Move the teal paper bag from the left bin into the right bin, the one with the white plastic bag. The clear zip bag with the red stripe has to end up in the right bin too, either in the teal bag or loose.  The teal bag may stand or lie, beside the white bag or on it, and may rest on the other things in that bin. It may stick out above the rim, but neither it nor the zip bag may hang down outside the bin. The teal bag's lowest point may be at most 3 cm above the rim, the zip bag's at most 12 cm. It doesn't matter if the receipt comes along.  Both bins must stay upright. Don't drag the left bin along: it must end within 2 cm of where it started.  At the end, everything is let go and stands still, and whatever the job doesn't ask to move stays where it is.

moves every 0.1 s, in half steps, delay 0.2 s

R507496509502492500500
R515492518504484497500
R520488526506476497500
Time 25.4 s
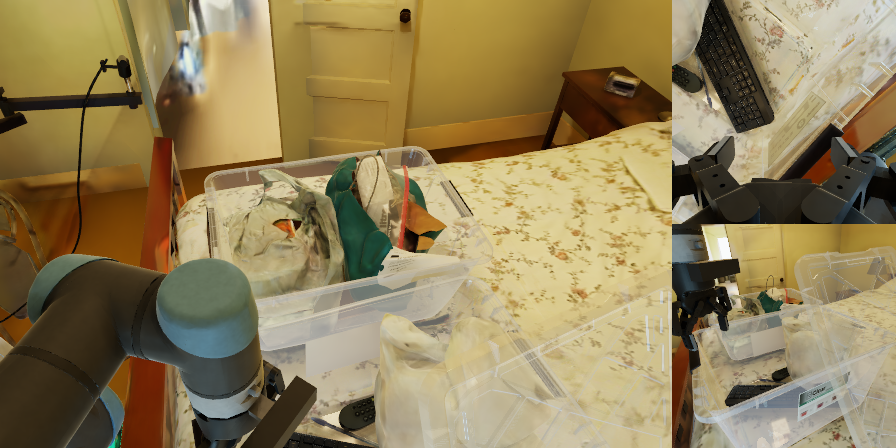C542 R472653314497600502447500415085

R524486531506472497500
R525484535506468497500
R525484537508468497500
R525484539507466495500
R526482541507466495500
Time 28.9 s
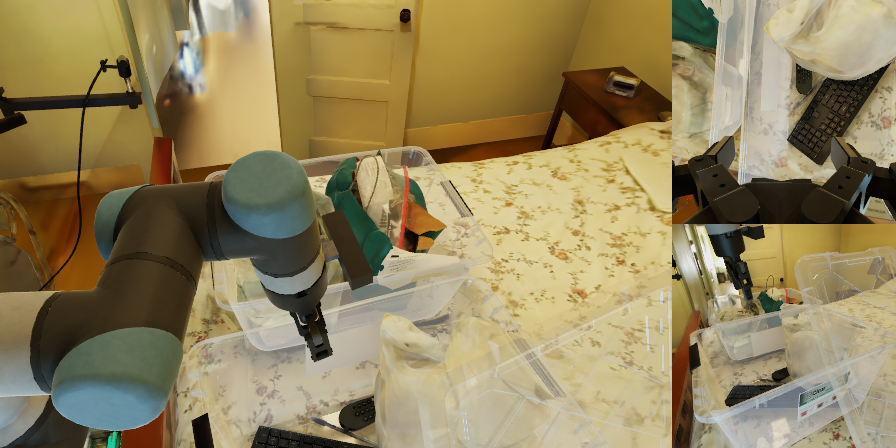C542 R491638353507596525540521410085

R512488547505474489500
R512488547505474489500
R512488547505474489500
R513490549505474489500
R513490549507476489500
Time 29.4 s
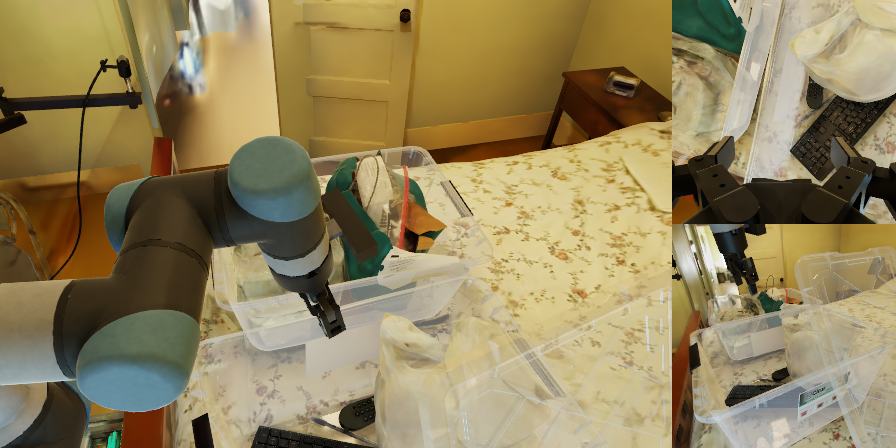C542 R493636360509595529552520417085

R513490549507476489500
R513490549507476489500
R513490549507476489500
R511490549505476489500
R511490549504476487500
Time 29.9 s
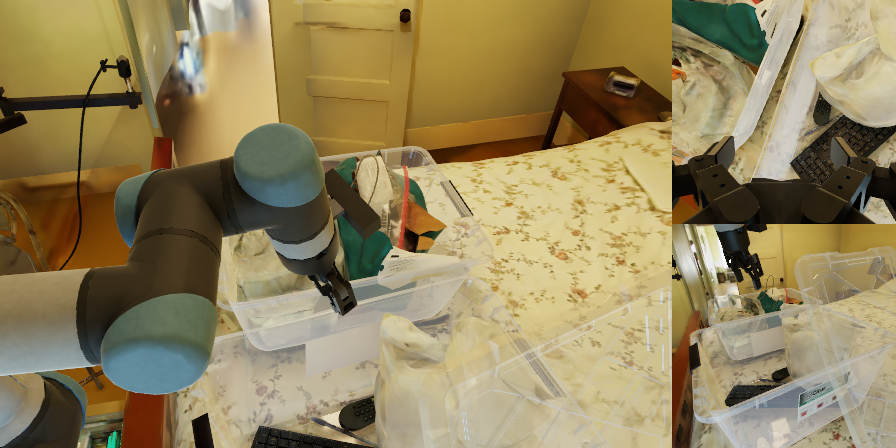C542 R495635367511594533563519425085

R511490549504476487500
R511490549504476487500
R511490549506476487500
R511490549506474487500
R511492549506474487500
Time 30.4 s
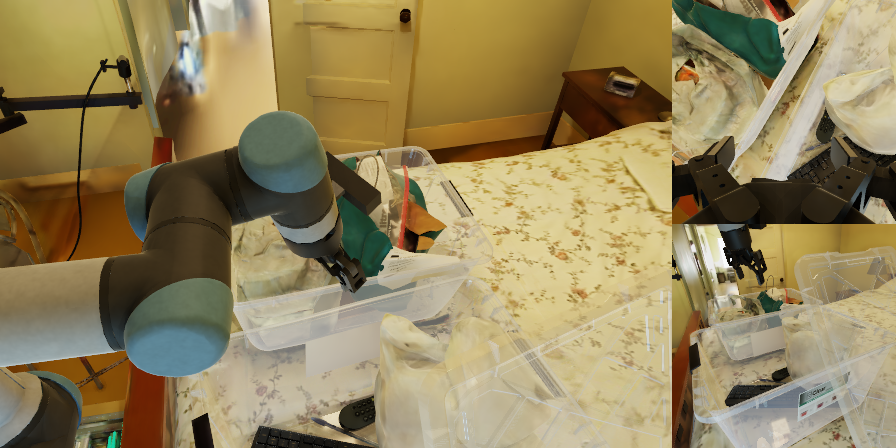C542 R496633374513592537573516434085

R510492547504476487500
R511492549504476487500
R511492549504476487500
R511492549504476485500
R509492551506476485500
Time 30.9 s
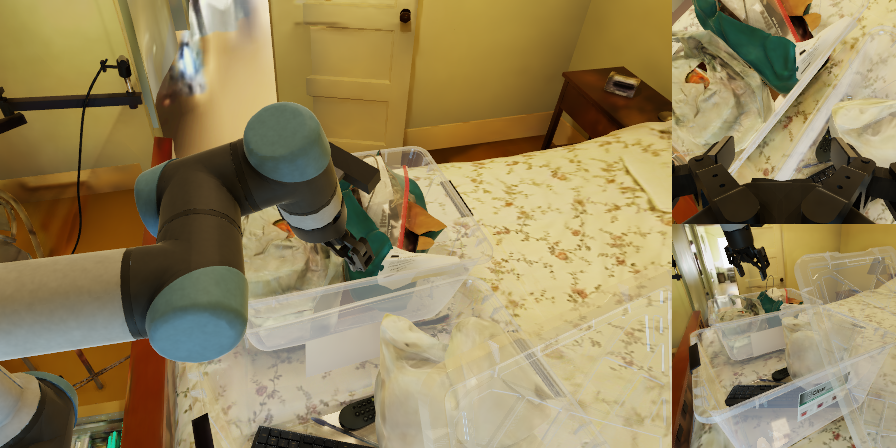C542 R498631381514590541582513444085

R508492547504478485500
R508494547504478485500
R508494547504476485500
R509494549504476485500
R509494551506476485500
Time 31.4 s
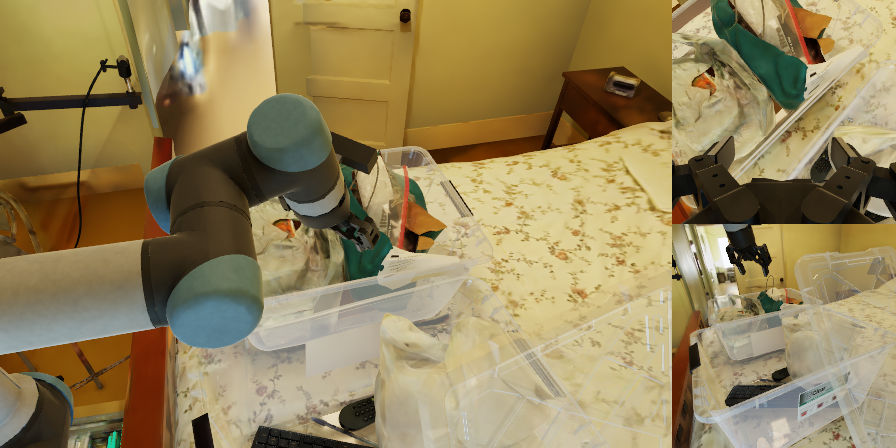C542 R500630388516588545588507454085

R508494547504478485500
R508494547504478485500
R508494547504478483500
R509496549504476483500
R509496549505476481500
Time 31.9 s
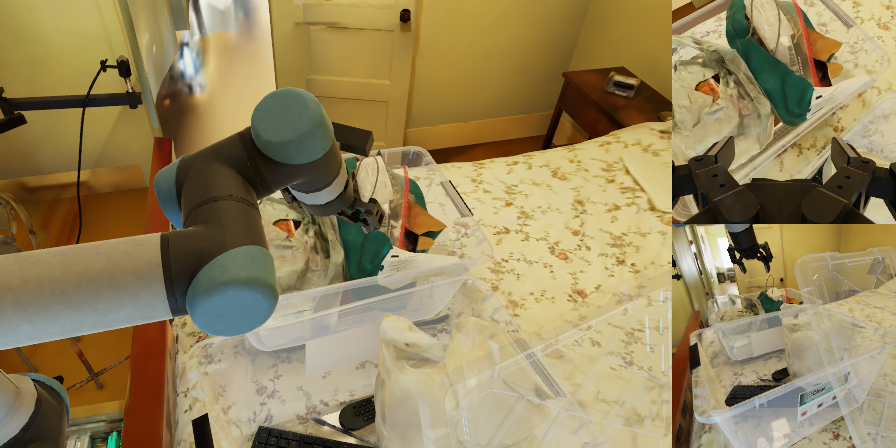C542 R501629395518586549594501465085

R508496543504478485500
R508496545504478483500
R508496545504478483500
R508496547504478481500
R509498549505476481500
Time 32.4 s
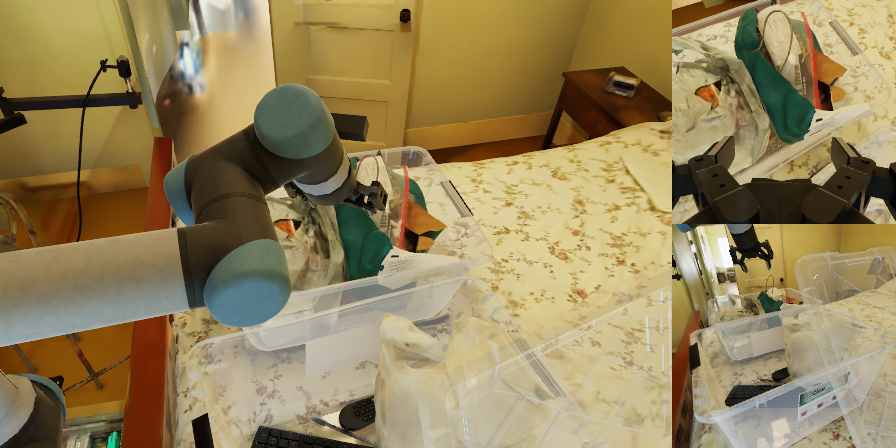C542 R503628401519583553597493476085

R508498541504480483500
R508498543504480483500
R508498543504480481500
R508498547504478481500
R509500549503476479500
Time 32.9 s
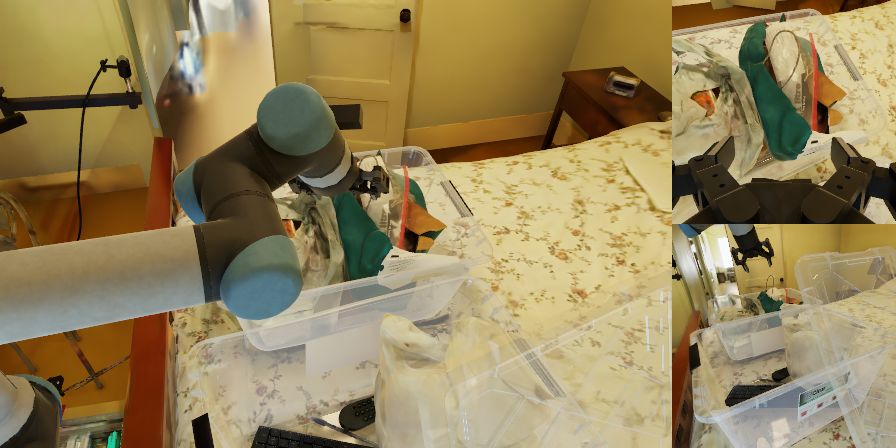C542 R504627408521580556598484486085

R505500540504482483500
R505500540504480481500
R508500541504480481500
R508502545503478479500
R508504545503478479500
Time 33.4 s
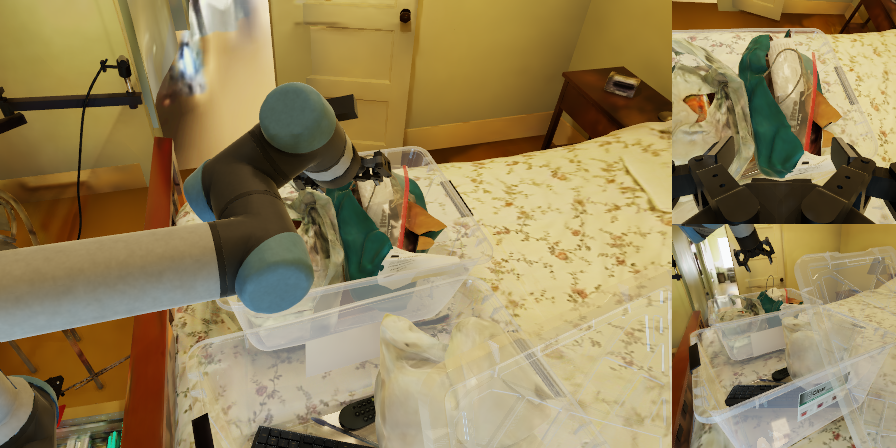C542 R505626414523576560597474496085

R508504547503476477500
R509504549503476475500
R509504551504474473500
R506504546503478475500
R508504547502476473500
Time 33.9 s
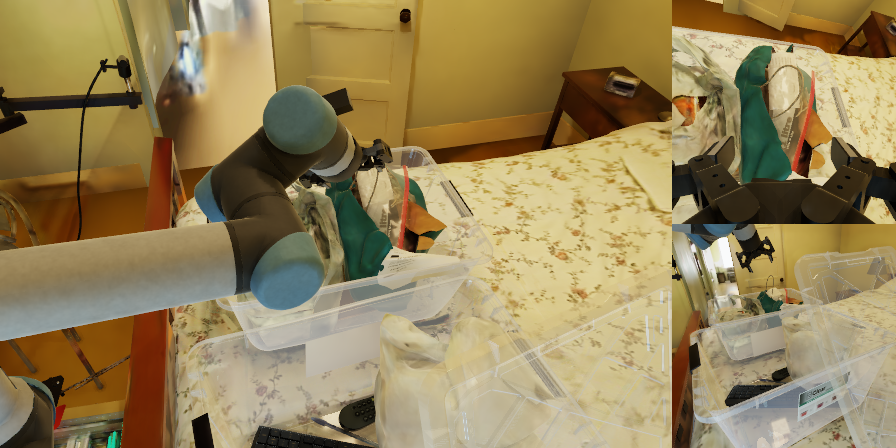C542 R507626421525572564593463506085

R508506547502476473500
R508508547504476471500
R508508541503480475500
R505508540503480475500
R505510536503480475500
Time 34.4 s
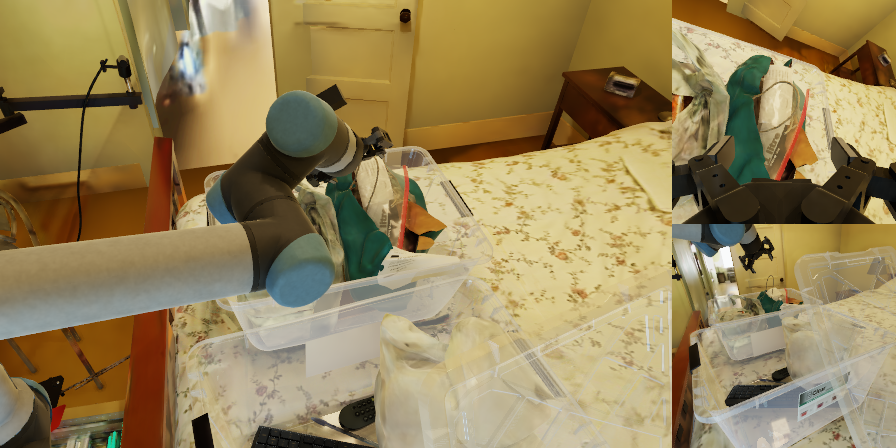C542 R509626427527567569585450516085

R505512536503480475500
R505514534503482475500
R504514528502484482500
R504514526502486482500
R503514524500486484500
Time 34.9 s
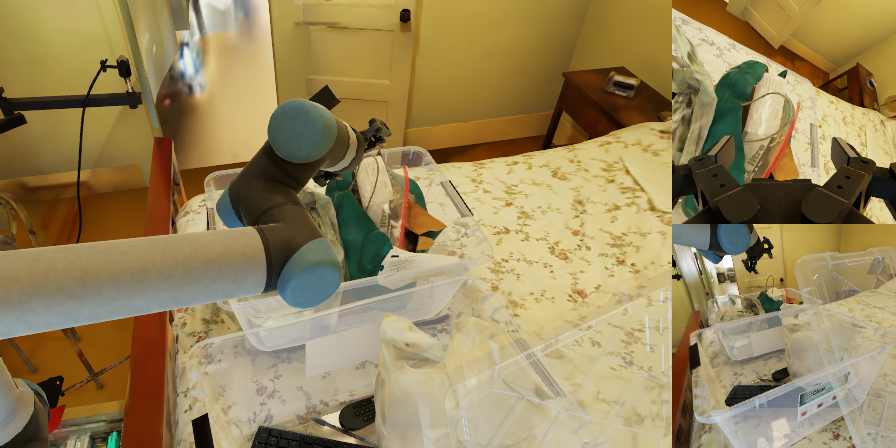C542 R510626432529563572576439523085

R503514522500488484500
R503514522500488484500
R503514520500488484500
R500514518500490486500
R500514516500490488500
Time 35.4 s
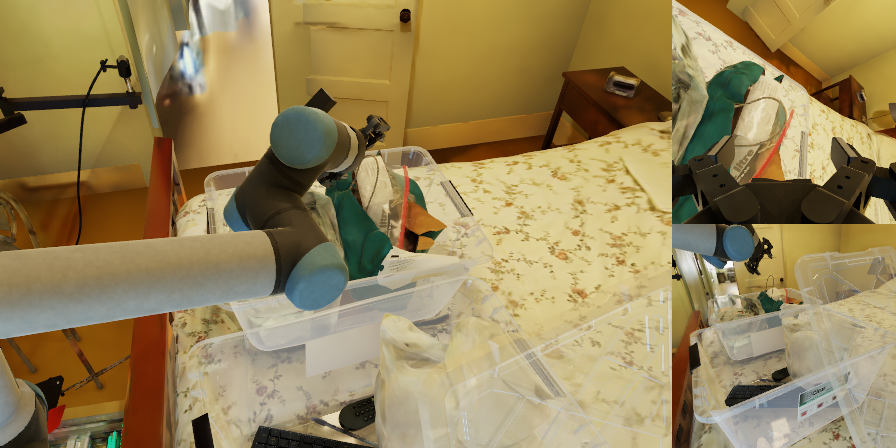C542 R511627436530560575568432527085

R500514512501492492500
R500514512501492492500
R499514510501494492500
R499514510501494492500
R499512510501494492500
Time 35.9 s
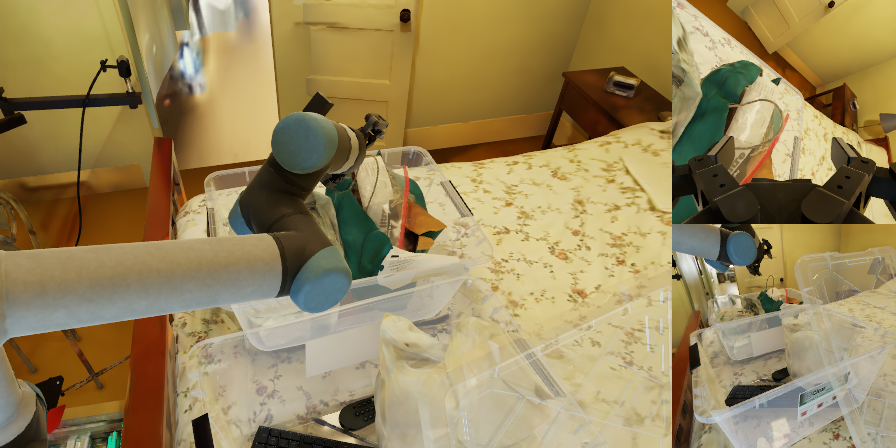C542 R511628438530557576562428530085

R499512510499494492500
R499512510499494492500
R499514508499494492500
R499514508499494492500
R499514508499494492500
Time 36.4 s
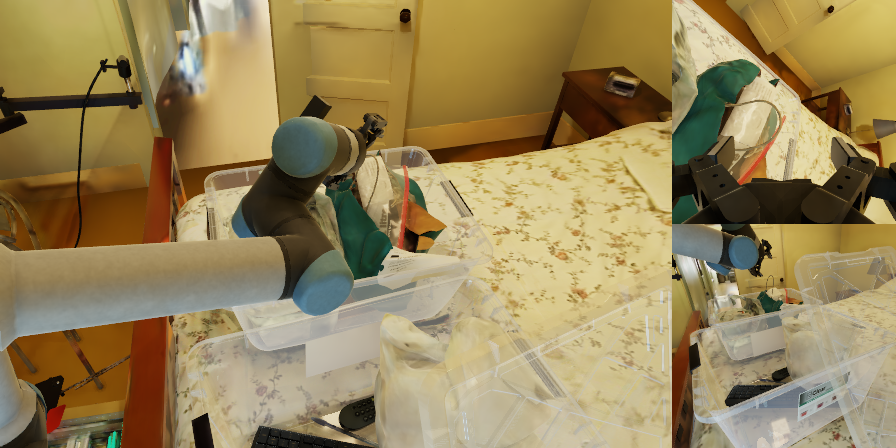C542 R512628439531555577558424531085

R499512508501494494500
R499512508501494494500
R499512510501494494500
R499514508499494494500
R499512508499496494500
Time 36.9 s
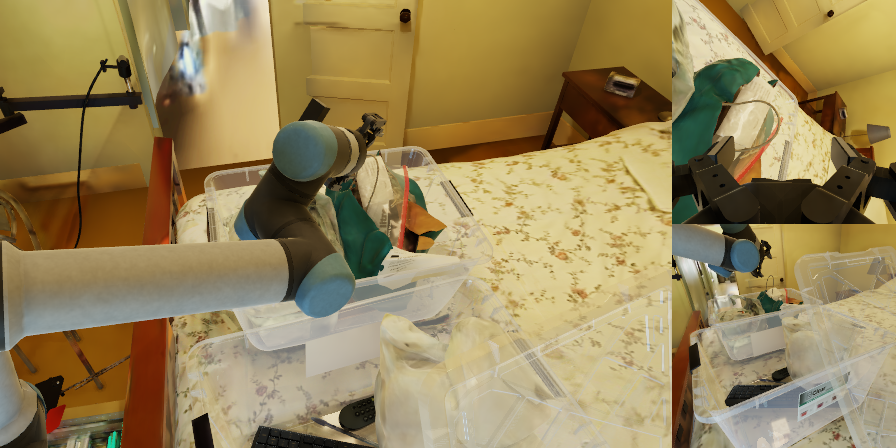C542 R512629440531554578553422532085

R499512506
R499510504
R498510502
R498510502
R498510500
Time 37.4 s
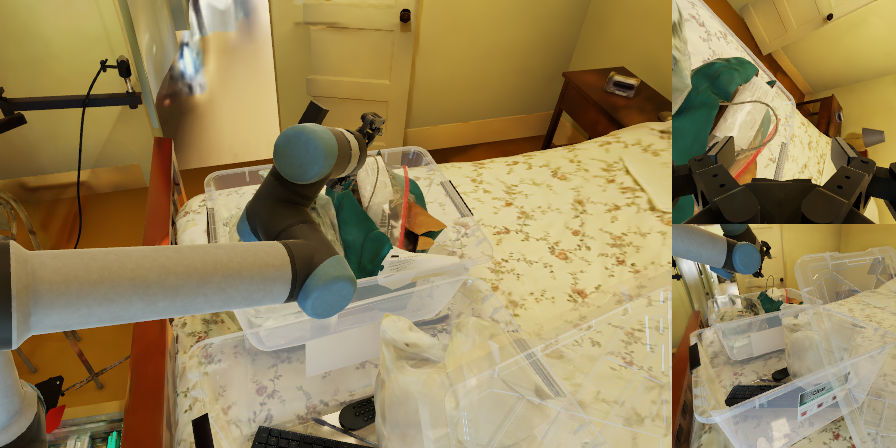C542 R512629441532553579551420533085

R498508500
R498506500
hold
hold
hold
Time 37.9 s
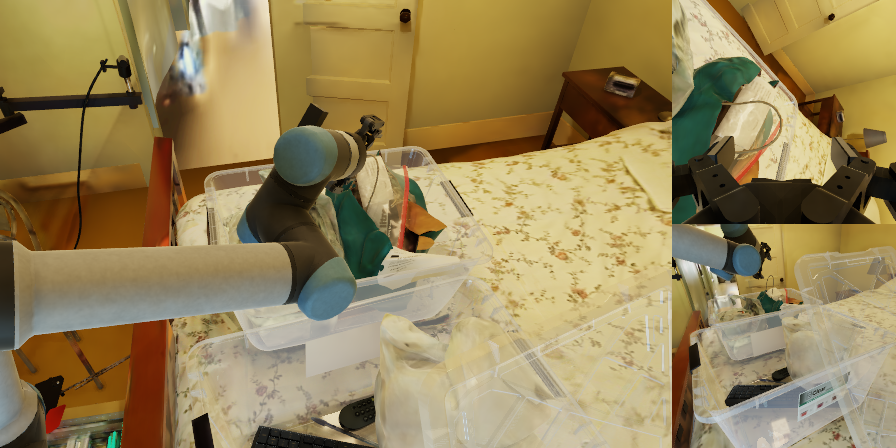C542 R512630441531553579551421533085

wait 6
R505504509
R508510517
R512518527
R515522532
R515524534
R515522534
